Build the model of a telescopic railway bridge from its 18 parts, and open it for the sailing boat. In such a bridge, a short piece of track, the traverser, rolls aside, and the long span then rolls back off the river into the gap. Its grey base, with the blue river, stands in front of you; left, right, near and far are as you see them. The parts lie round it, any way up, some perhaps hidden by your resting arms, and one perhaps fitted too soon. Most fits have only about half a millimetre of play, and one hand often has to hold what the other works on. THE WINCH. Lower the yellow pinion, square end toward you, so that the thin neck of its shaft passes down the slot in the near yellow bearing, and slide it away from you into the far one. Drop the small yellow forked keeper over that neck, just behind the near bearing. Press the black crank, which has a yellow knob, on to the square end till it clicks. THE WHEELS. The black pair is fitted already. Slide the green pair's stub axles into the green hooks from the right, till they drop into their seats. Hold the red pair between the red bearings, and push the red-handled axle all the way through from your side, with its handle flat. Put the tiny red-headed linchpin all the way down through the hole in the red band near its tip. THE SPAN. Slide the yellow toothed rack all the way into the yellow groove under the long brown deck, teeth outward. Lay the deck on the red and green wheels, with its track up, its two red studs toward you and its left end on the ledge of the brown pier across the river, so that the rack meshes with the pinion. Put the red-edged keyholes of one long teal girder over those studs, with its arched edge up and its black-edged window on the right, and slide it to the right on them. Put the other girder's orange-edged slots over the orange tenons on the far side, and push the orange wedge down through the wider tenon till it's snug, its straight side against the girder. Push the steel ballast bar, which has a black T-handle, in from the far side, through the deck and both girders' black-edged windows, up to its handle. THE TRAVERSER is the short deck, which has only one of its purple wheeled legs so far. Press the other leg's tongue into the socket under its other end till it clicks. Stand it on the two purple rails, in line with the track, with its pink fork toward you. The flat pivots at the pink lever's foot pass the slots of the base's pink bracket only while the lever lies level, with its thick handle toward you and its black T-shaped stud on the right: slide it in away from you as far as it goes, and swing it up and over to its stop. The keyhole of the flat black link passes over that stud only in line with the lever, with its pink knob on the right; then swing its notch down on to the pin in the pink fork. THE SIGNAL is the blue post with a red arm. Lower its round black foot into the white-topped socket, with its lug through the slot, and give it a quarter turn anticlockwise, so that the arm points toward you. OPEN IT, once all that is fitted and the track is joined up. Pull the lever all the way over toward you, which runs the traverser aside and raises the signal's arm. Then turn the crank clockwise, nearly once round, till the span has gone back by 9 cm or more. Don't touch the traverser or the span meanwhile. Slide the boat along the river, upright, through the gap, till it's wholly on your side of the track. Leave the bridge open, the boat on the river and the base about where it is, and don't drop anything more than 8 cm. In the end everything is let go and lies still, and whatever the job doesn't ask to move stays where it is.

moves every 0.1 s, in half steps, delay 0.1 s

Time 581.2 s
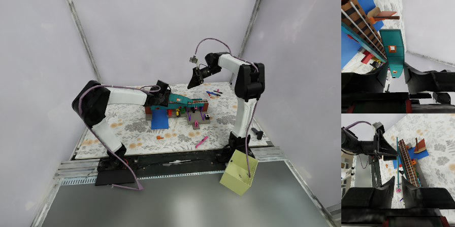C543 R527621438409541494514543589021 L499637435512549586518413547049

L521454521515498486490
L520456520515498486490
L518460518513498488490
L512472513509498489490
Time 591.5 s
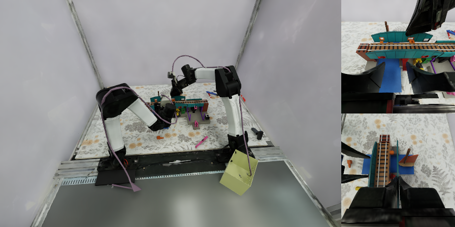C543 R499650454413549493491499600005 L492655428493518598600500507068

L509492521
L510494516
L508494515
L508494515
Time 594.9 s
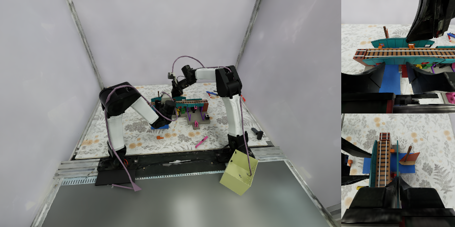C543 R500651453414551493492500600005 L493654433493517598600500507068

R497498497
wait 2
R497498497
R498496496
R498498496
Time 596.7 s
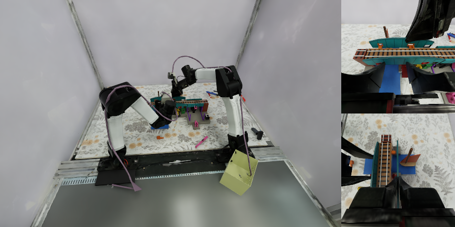C543 R500650452413549492492500600005 L493654433493517598600500507068

hold
hold
hold
R499500504
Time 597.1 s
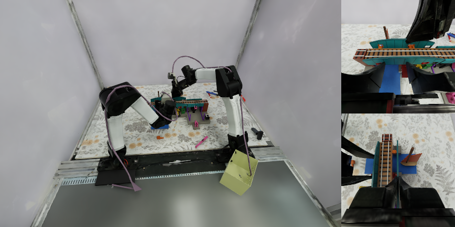C543 R500650452414550492492502600005 L493654433493517598600500507068

R499500504
R499502504
R499504504
R499504504
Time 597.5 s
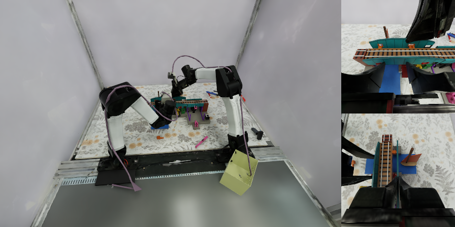C543 R500649452414550492492502600005 L493654433493517598600500507068

R499506502
R499506502
R499506502
R500508500
R500508497502500501496
R500508497
R500508497
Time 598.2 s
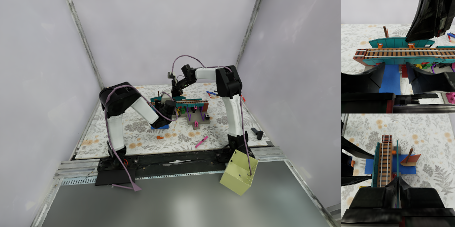C543 R500649453413549492491500600005 L493654433493517598600500507068

R502510494
R502510491
R502510491
R502504494
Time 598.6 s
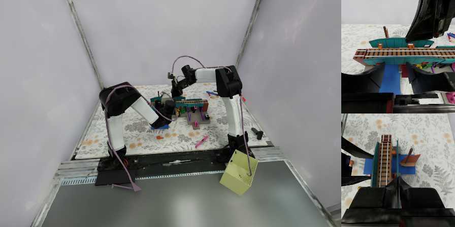C543 R500651452413549492491501600005 L493654433493517598600500507068

R500496497
R501498498
R503498497
R503498497
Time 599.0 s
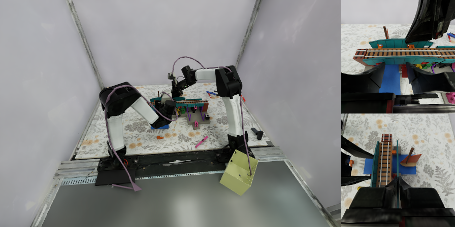C543 R500651452413549492491500600005 L493654433493517598600500507068

R503498497
hold
R503498497
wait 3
R503498497
R502498494
R501500496
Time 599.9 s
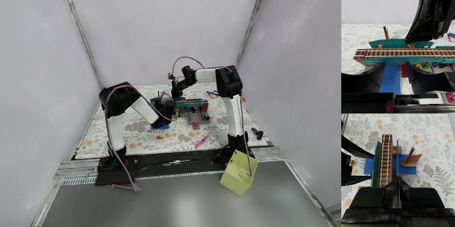C543 R500650452413549492491500600005 L493654433493517598600500507068

hold
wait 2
R500500497
R501500496
R501500496
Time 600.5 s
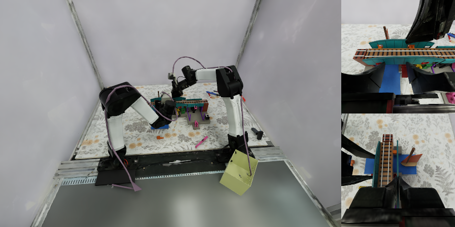C543 R500650451413549492491500600005 L493654433493517598600500507068

R500502497
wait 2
R498500499
R498500496
hold
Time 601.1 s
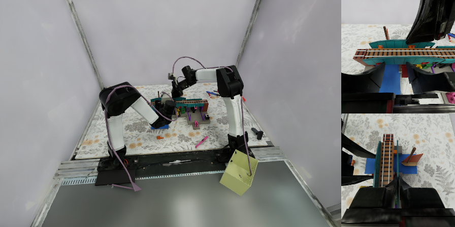C543 R500650451413549492491500600005 L493654433493517598600500507068

hold
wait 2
R498500496
R498500496
R498500496
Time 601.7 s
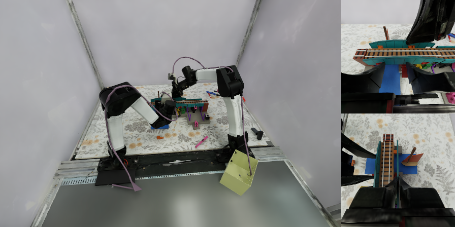C543 R500650450413550493492500600005 L493654433493517598600500507068

R498500496
hold
R498500496
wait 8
R500500497500500497496
hold
hold
hold
hold
R501498498
hold
hold
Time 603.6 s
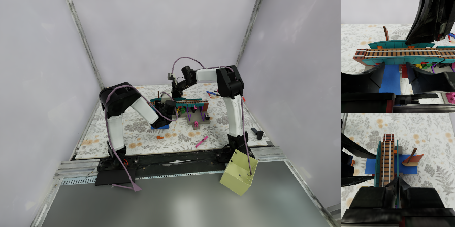C543 R500650449414550492491500600005 L493654433493517598600500507068

R502498501
R502498510
R504498511
R504498511
R502498510
R502498510
R502498510
R502498510
R502498510
R502498510
R502498510
R501498508
R500498506
R499498504
R499498504
R499498504
R499498504
R499498504
R499498504
R499498504
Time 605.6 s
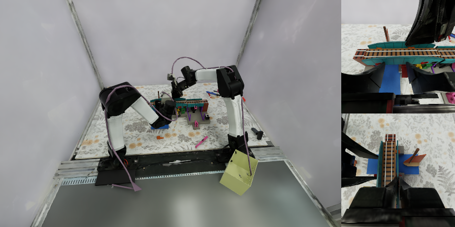C543 R499650449414550492491501600005 L493654433493517598600500507068

hold
R500498500
R500498497
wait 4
R501500496
R502500491
R502500491
R502500494
R502500494
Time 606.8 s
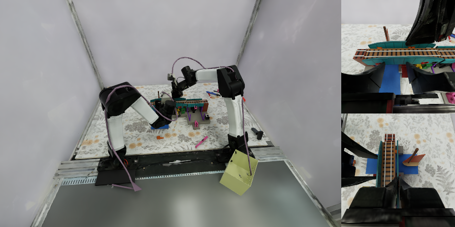C543 R500650449414551493491499600005 L493654433493517598600500507068

R502502494
R501502493
R501502493
R501502493
R502502494
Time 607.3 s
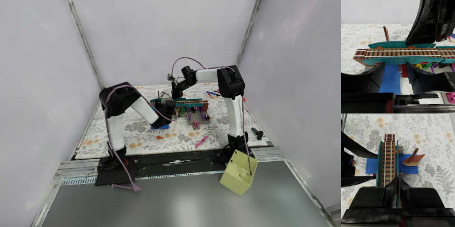C543 R500650449414551494492498600005 L493654433493517598600500507068

R501500496
R501502496
R500502494
R500502494
R500500494
R501500496
R501502496
R501502496
R501502496
R501500496
R501500496
R500500497
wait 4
R500500494497500503496
R500500494
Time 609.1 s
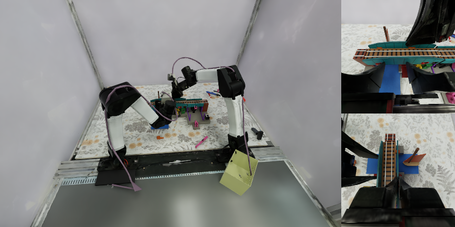C543 R500650448414550493492500600005 L493654433493517598600500507068

R500500494
hold
hold
hold
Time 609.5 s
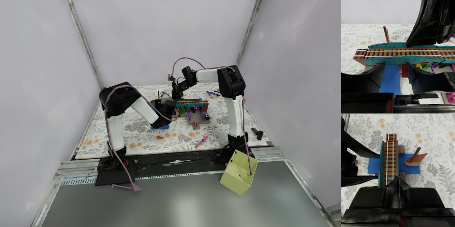C543 R500650447414550492492501600005 L493654433493517598600500507068

hold
hold
hold
hold
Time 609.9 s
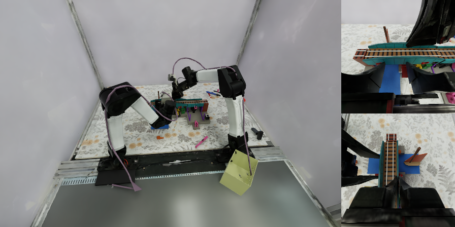C543 R500650447414550493492500600005 L493654433493517598600500507068

hold
hold
hold
R497500500
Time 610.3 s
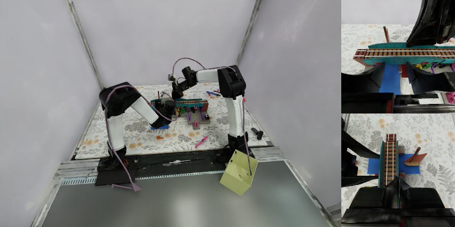C543 R500650447414550493492501600005 L493654433493517598600500507068

R498500499501498498496
hold
hold
hold
hold
R497500497
R497498497
R497498497
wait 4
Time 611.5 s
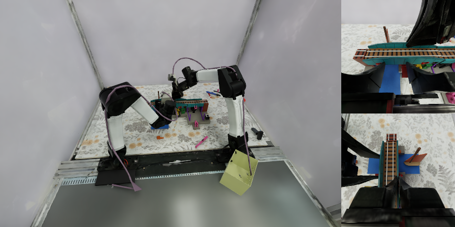C543 R500650447414550493492500600005 L493654433493517598600500507068

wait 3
R500500500
R499500502
R499500502
hold
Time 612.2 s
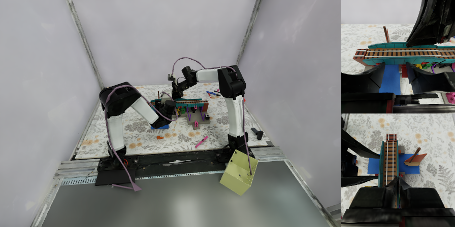C543 R500650447414550493492500600005 L493654433493517598600500507068

R500502500500500500517
R500504500500500500517
R500504500500500500515
R502502507
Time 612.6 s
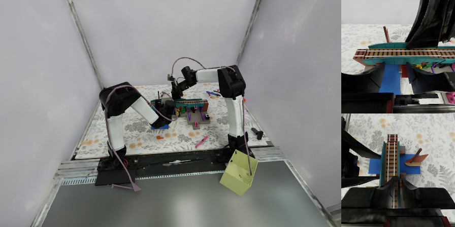C543 R499650446414551491490501600021 L493654433493517598600500507068

R507502511
R507502511
R507502511
R505502510
R503502508
R503502508
R502502507
R502502507
R500502506
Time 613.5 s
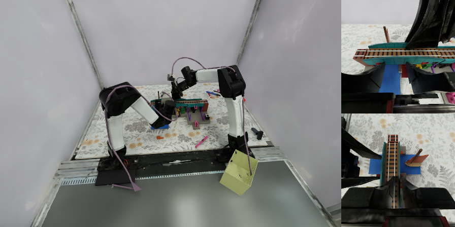C543 R500650446414550492491501600021 L493654433493517598600500507068

R500504503
hold
hold
R500504500
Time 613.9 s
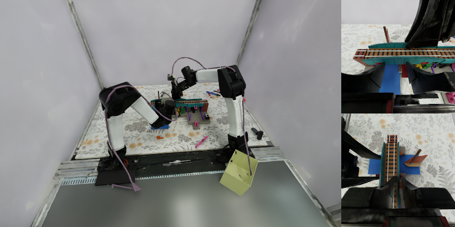C543 R500649447414550492491500600021 L493654433493517598600500507068

R501504498
R501504498
R501504498
R501504498
R501504498
R501504498
R501504498
R501504498
R501504498
R501504498
R501504498
R501504498
R501504498
R501504498
R501504498
R501496498 L501500490
R501488498 L501500480
R503470500 L502498464497500503500
R503454500 L499498452496502507500
R502438501 L496496444487510518495
R502426504 L486494443482516527495
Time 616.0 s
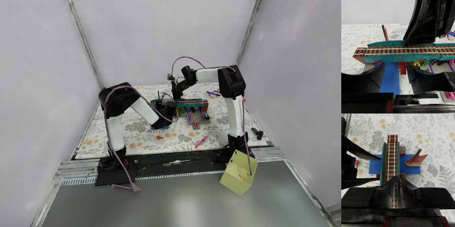C543 R500647447414551492491501600021 L496653428496518598600502504067

R504424501500502500500 L482498447476522534492
R508422497 L485510447470528541495
R522428495501508496500 L487528447467534548493
R535430496504514493500 L490538447463536552500
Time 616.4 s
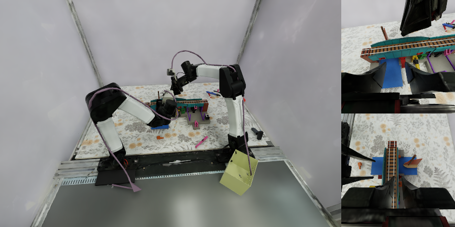C543 R500640448414551492491501600021 L494650423502526597599513495059

R562442495503526487500 L495538448464538551493
R582450497507534482500 L499530449464538548500
R599468495505542478500 L504522453465538544493
R606484496504544477500 L507516456468536541500
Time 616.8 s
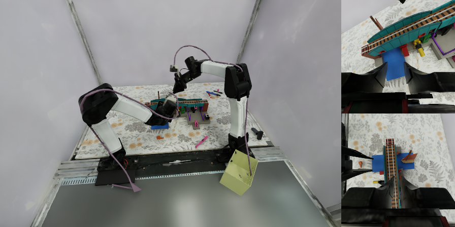C543 R509635447418557504504498600021 L493655417509543590592532476051

R579492500504536483500 L504512464474530530500
R578494504506536484500 L501514462474530530500
R580492508507538485500 L500514460473530532500
R566488509508534488500 L505506467478526526500
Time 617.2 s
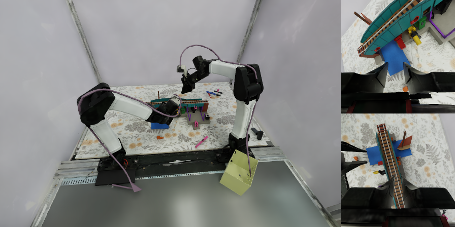C543 R522636446426565517521497598021 L493659413512556582582540460049

R575482511512538489500 L503504466475526526493
R579480512515540489500 L500510463471528528493
R566484509513534490500 L499510467475524523495
R568480513513534490500 L497514463472526526500
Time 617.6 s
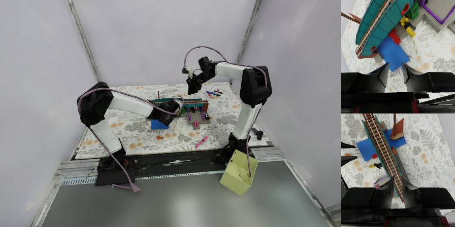C543 R533637445436570531536492593021 L494659409515565574574543448042

R565478516515534492500 L494522458467528529500
R556486511511530493500 L496524452461532533493
R549484510510526495500 L495528448457534534493
R526480512510518498500 L490530444454534535494
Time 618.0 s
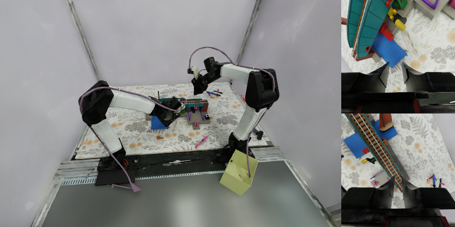C543 R542636446444572541548487587021 L495661405515577563562542434036

R514482512510510501500 L487530441453534536500
R506484508507506501500 L486528440450534534500
R505484507507504504500 L484526439449532532500
R502482507507504504500 L480526438447530531500
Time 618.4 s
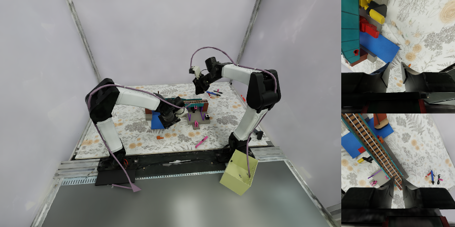C543 R543637447446572543550486586021 L495664399511589544546535418035

R502482507507504504500 L478526436446530530500
R500482506506504502500 L477524438444528528500
R500488506 L477520441444524526500
R500494503 L479514451453520521500
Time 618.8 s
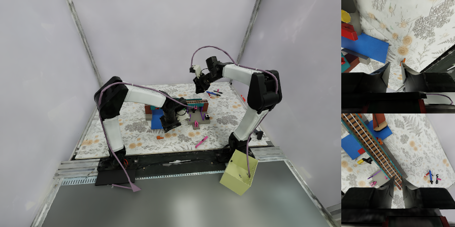C543 R543634447446570546551484584021 L495668393505597522532519407035

L478512455460516519500
L478510458466514515500
L480510462466512515500
L482506469474508512500
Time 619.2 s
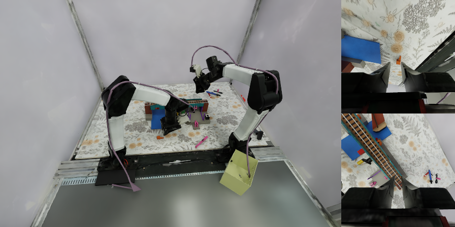C543 R544634447446570547552484584021 L494670390500600509526508404035

L484508476479506509500
L484510479484504507500
L484512481486504507500
L484512481488504508500
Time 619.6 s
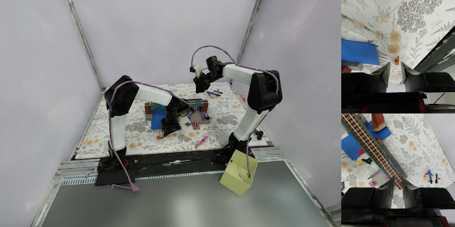C543 R544634447446570547552484584021 L494671389499600504524504403035

L485508484489504507500
L486504483490502505500
L486504483490502505500
L483504483490502505500
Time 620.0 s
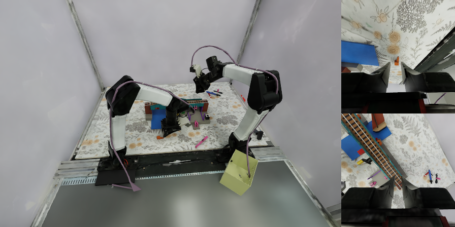C543 R544634447446570547552484584021 L494672389498600503524504403035

L483504483489502507500
L485504484492502506500
L485504487492502506500
L488504490495500506500
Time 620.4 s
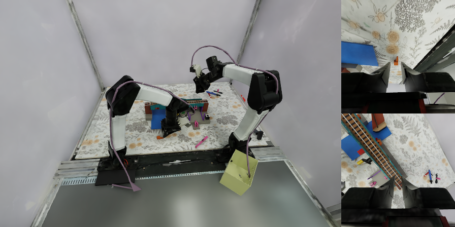C543 R544634447446570547552484584021 L493672388498600501523501403035

L489504491
L494502495
L495502496
hold
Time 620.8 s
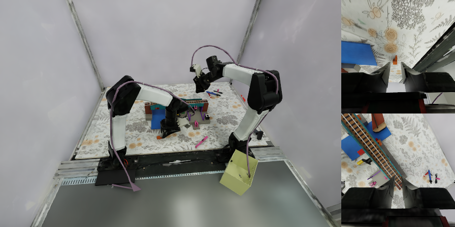C543 R544634448446570547552484584021 L492672387496600499523500403035

hold
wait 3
L502504501503500497500
L499510502502500494500
L500518503504500493500
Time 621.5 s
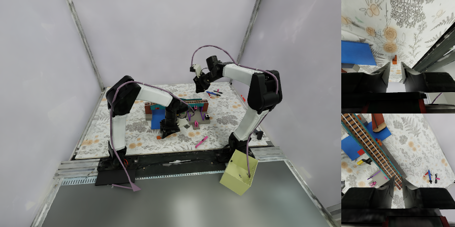C543 R544634448446570547552484584021 L490673385494600498523499403035

L505516507505500488500
L515514513507500485500
L518506516507500485500
L521508515507500485500
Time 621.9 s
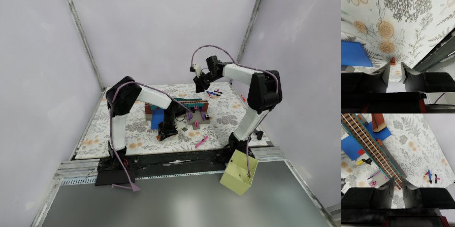C543 R544634448446570547552484584021 L488676384494600497523499403035

L521514515506500487500
L521516515506500487500
L521518515506500487500
L521518515506500487500
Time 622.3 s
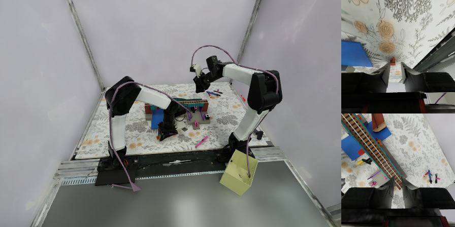C543 R544634448446570547552484584021 L488676384494600498523499403035

L521518515505500488500
L521518515505500488500
L521518515505500488500
L521518515505500488500
L521518515505500488500
L521518515505500488500
L521518515505500488500
L514510512504500493500
L509500508502500494500
L505492504503500497500
L502484501501500498500
L506484505503500497500
L515484510504500493500
L516484512505500491500
L520484514505500488500
L523482517506500487500
L523482517506500487500
L523482517506500487500
L523482517505500488500
L523482517505500488500
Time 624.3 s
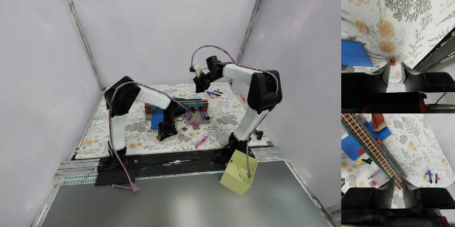C543 R544634448446570547552484584021 L488676384495600498524499403035

L521482515505500488500
L520484514506502490500
L515488510505502494500
L509494508
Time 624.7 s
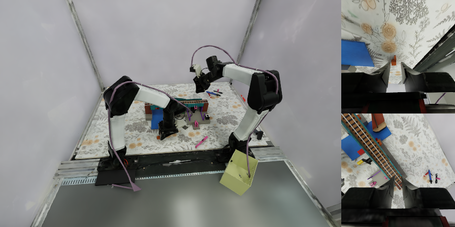C543 R544634448446570547552484584021 L490674386499600499524500403035

L505500504
hold
L498504499
L498504499
L498504499
L498504499
L498504499
L498504499
L498504499
L498504499
L498504499
L498504499
L498504499
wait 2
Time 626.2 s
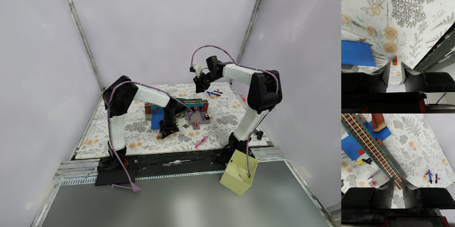C543 R544634448446570547552484584021 L491674386500600500524500403035

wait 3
L500504500
L500510500
L500516500
L500518500
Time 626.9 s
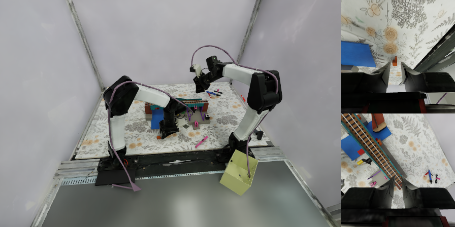C543 R544634448446570547552484584021 L492674387500600500524500403035

L497516497
L493512496
L491508495
L490508494
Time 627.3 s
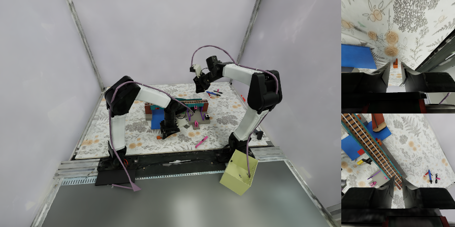C543 R544634448446570547552484584021 L493675387501600501524500403035

L489508491
L488508492
L488506492
L491504495
L497502497
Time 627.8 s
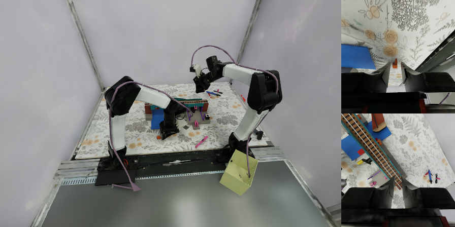C543 R544634448446570547552484584021 L491676387500600500524500403035

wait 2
L500504500
L500508500
L500512500
L502514501
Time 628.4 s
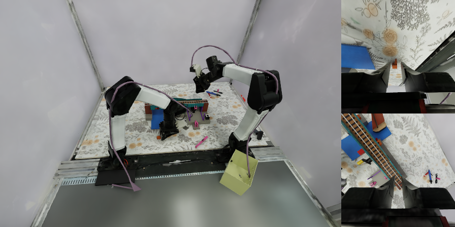C543 R544634448446570547552484584021 L491677386500600500524500403035

L502510501
L502508501
L502504501
hold
